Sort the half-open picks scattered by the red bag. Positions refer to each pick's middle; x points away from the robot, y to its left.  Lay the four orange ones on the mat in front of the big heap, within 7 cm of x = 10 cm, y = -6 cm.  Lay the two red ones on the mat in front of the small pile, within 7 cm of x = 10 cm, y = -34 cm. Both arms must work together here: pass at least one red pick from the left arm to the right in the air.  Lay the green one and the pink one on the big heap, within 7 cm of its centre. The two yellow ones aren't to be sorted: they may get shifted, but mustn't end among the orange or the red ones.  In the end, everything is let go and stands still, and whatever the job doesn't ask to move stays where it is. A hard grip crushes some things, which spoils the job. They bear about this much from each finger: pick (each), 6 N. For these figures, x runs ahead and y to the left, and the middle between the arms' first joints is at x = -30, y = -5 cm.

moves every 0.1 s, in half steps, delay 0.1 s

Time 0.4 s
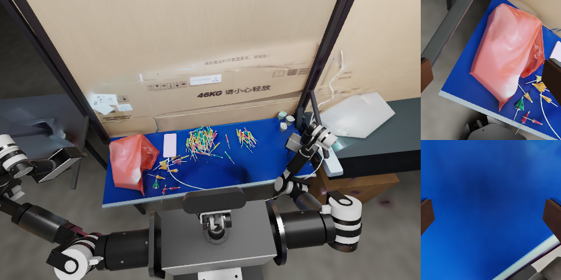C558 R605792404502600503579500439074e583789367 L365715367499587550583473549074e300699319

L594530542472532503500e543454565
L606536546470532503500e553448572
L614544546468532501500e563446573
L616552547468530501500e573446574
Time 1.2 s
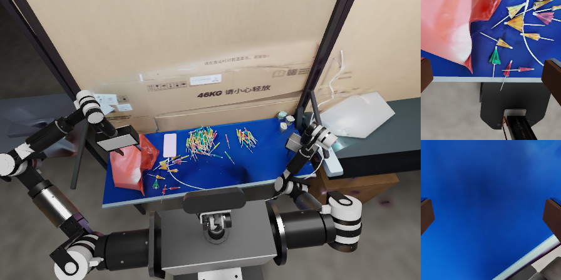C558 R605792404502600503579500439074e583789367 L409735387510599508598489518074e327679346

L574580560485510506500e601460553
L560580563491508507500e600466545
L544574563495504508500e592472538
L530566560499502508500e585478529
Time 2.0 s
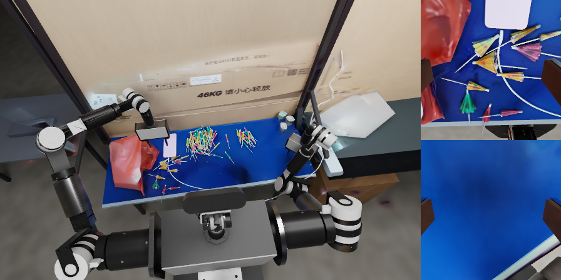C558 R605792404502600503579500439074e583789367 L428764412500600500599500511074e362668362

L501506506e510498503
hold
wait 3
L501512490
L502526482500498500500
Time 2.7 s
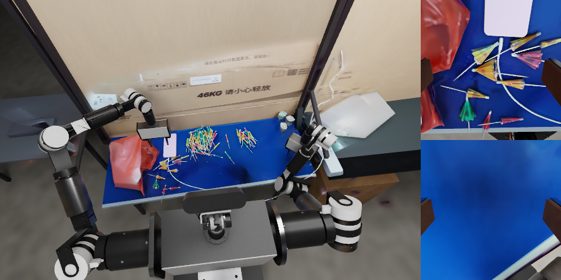C558 R605792404502600503579500439074e583789367 L429765413500600500599500510074e365667362

L503536474500458500500
L505540470500420500500
L503534472500412502460
L503530476498412502460
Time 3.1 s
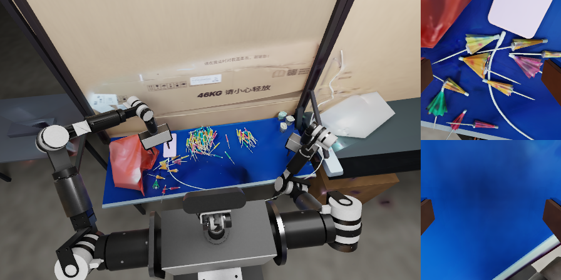C558 R605792404502600503579500439074e583789367 L430772408500600501587500549063e366665361

L502528478500412500474
L502528478500410500487
L502528478500410500494
L503530476500412500500
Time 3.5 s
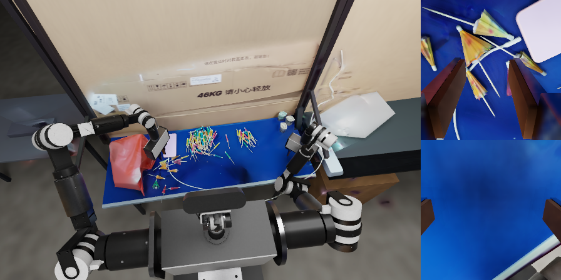C558 R605792404502600503579500439074e583789367 L430779403500600500534500594028e372660360

L503528476500430502500
L502526480500446502500
L499514488500474500500
L498504496
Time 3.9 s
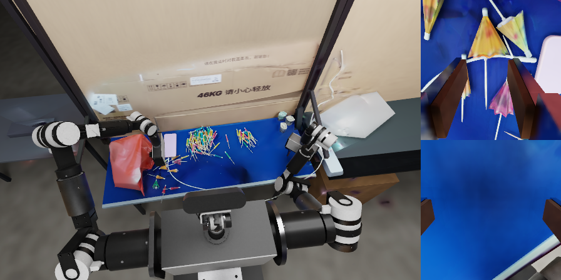C558 R605792404502600503579500439074e583789367 L431784398500600500487500599027e380655358

hold
hold
hold
L508508501500500500487
L518514502500500500487
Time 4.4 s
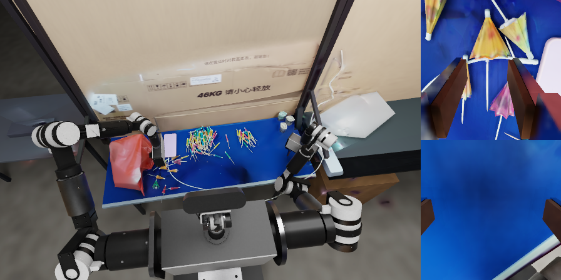C558 R605792404502600503579500439074e583789367 L431785398500600500486500599023e381656358

L530534501500498500495
L540552502
L524554501
L506548499
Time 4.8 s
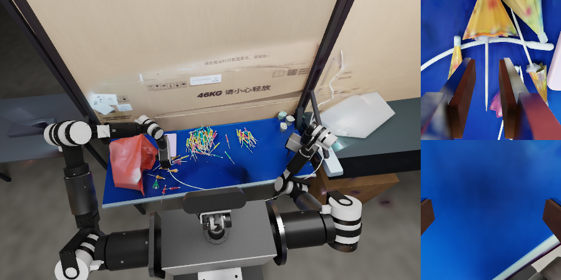C558 R605792404502600503579500439074e583789367 L438793399500600501486500599015e387660362

L500534498
L500520498
L500508500498500500490
L498502500498500500490
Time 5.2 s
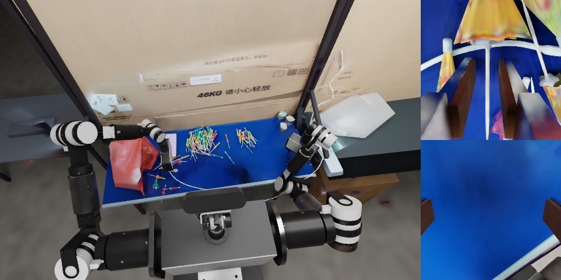C558 R605792404502600503579500439074e583789367 L438799399500600500486500599011e389664365

hold
hold
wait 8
L500488500
L500476500
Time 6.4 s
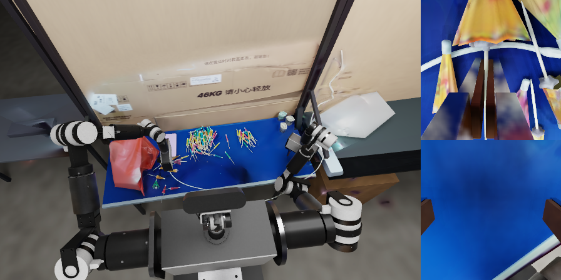C558 R605792404502600503579500439074e583789367 L438799399500600499486501599001e388664364

L502454502
L502434502
L502446502
L500464502
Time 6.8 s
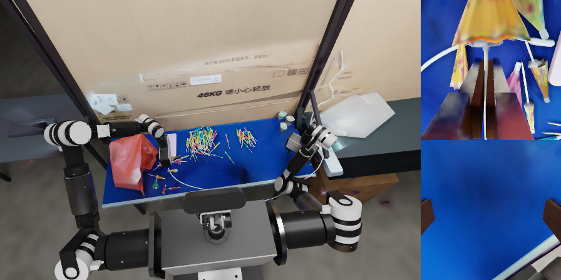C558 R605792404502600503579500439074e583789367 L438788399500600499486501599001e386659361

L500484502
L500496502
hold
hold
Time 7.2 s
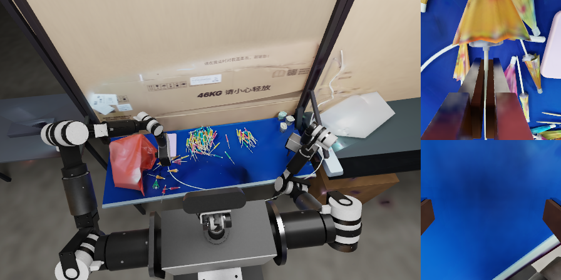C558 R605792404502600503579500439074e583789367 L438786399500600499486501599001e386657360

L516496498
L534494498500498500500
L571492496502494500500
L601490493502492500500
L616492490500492500500
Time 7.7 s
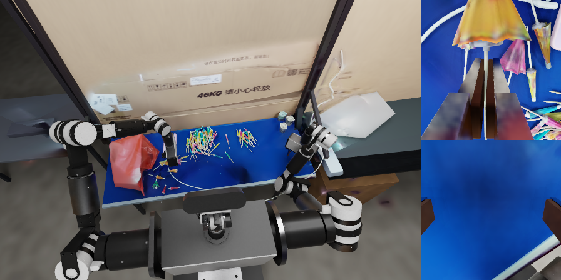C558 R605792404502600503579500439074e583789367 L449784398500600500483500598001e395657359

L624498489500490500500
L628502488500488502500
L626502487500490502500
L618522490500494500500e582556505
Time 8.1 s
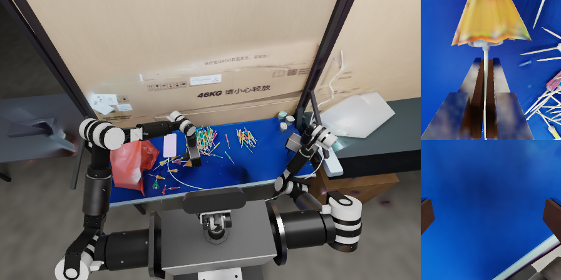C558 R605792404502600503579500439074e583789367 L480783396500600500474500597001e418663359

L610542490e573572514
L563562491
L519574496
L502552498
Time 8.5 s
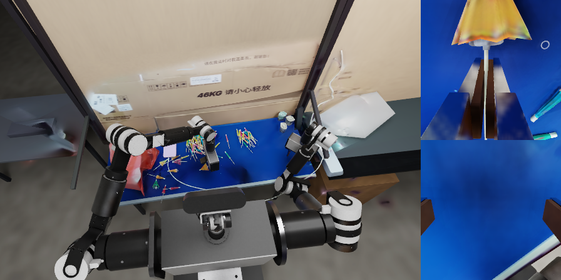C558 R605792404502600503579500439074e583789367 L494795395500600500473500596001e430674361

L500528498e490530519
L500512500e486522517
L502504498
hold
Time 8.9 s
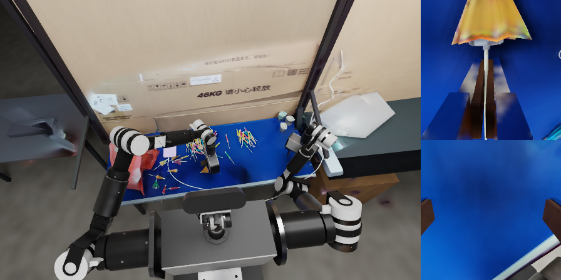C558 R605792404502600503579500439074e583789367 L494799394500600500473500596001e429679363

hold
L500500502500498500511
L500500500500498500511
hold
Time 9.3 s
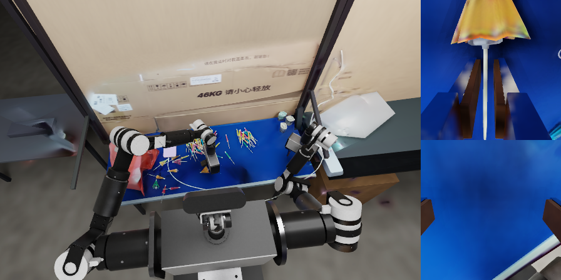C558 R605792404502600503579500439074e583789367 L494799394500600500472500596010e429679363

hold
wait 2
L500484500
L500466500
L480436500500502500500
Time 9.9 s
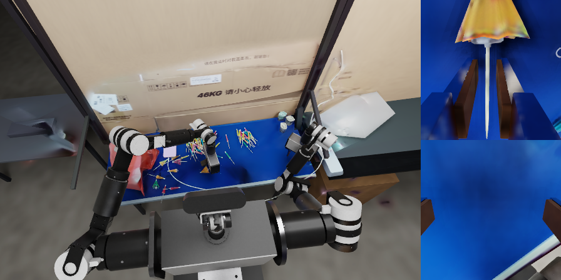C558 R605792404502600503579500439074e583789367 L494797394500600500472500596012e428677363

L462414500500504500500e438450499
L422444500502510500522e404456510
L386482498500514498522
L374498497500516498506
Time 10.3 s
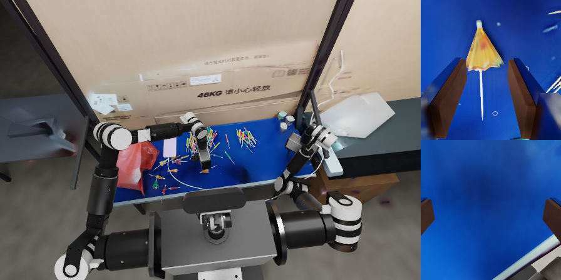C558 R605792404502600503579500439074e583789367 L481785394500600500478500598031e414668363

L372504496500518500500
L380504495500514500500
L388504496500512500500
L420502497500508500500
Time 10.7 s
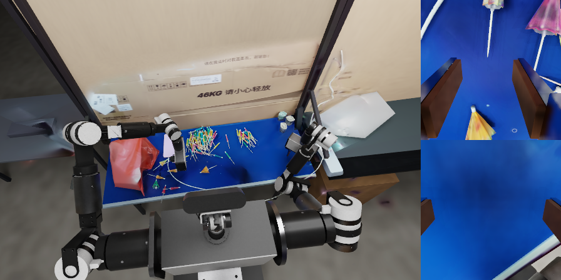C558 R605792404502600503579500439074e583789367 L454785393500600500490500599034e391663364

L452502497
L478502498
L494500499
hold
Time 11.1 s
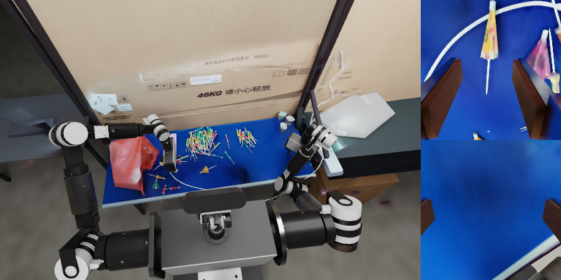C558 R605792404502600503579500439074e583789367 L445786392500600500492500600034e382663363

hold
L504510502500502500493
L508518503500504500493
L510538501500506500500
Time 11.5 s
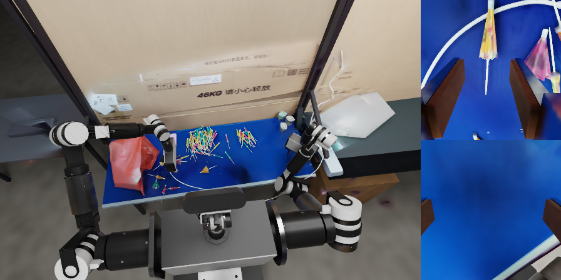C558 R605792404502600503579500439074e583789367 L446787392500600500493500600029e383664364

L510556501500506500500
L506552499
L502542498
L500528498
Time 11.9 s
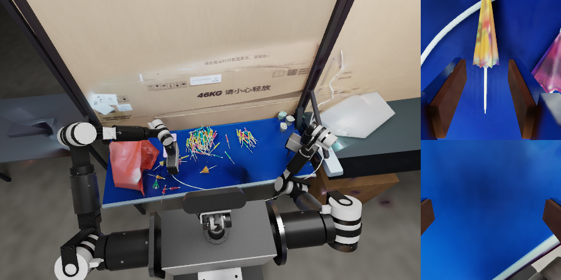C558 R605792404502600503579500439074e583789367 L447797393500600500496500600028e386669367

L498518498
L498510500498500500487
L500504500498500500487
L502500500500500500494
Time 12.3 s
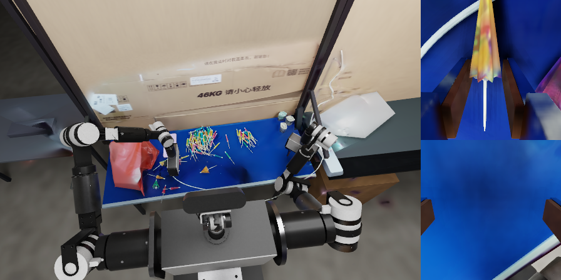C558 R605792404502600503579500439074e583789367 L447800393500600500496500600017e387671368

hold
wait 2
L500488498
L500476498
L500452502
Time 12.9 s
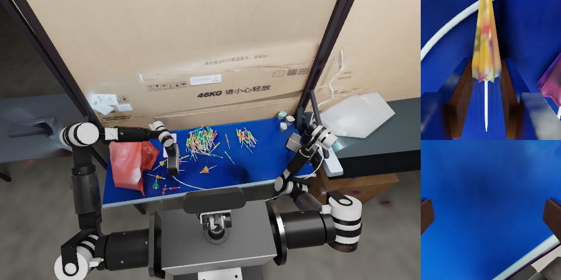C558 R605792404502600503579500439074e583789367 L447799392500600500496500600016e386670368

L500434502
L500448502
L500466502
L500482500
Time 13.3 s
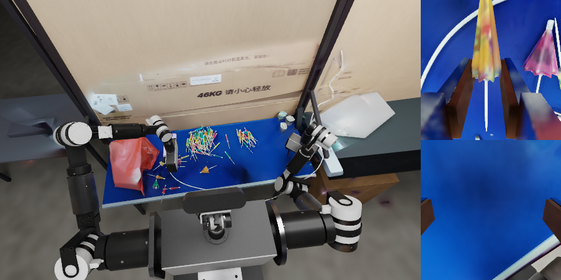C558 R605792404502600503579500439074e583789367 L447788393500600500496500600016e384665365

L502494500
hold
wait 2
L514498500
L526494497500498500500
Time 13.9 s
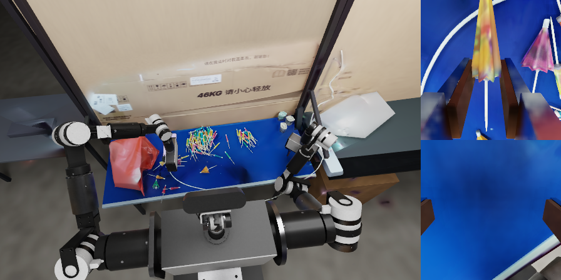C558 R605792404502600503579500439074e583789367 L448786393500600500496500600016e385664364

L559492492500492500500
L586490489500488500500
L602494485500482500500
L612498484500480500500
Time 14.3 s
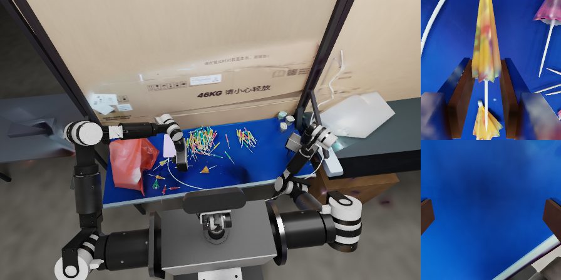C558 R605792404502600503579500439074e583789367 L462785391500600500488500599016e397664364

L616500484500482502500
L616502484500482502500
L600530485500488500500
L584558487500494500500
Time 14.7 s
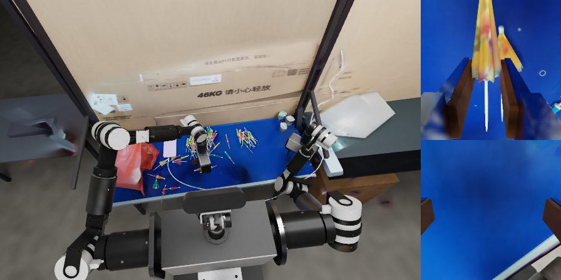C558 R605792404502600503579500439074e583789367 L489787387500600500474500596016e419669362

L545566491e538560516
L511564495e508554523
L500542498
L500524498
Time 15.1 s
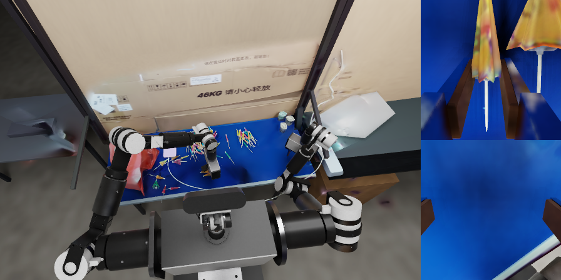C558 R605792404502600503579500439074e583789367 L495798386500600500473500596016e426678364

L500512500
Le493508507
Le491506505
hold
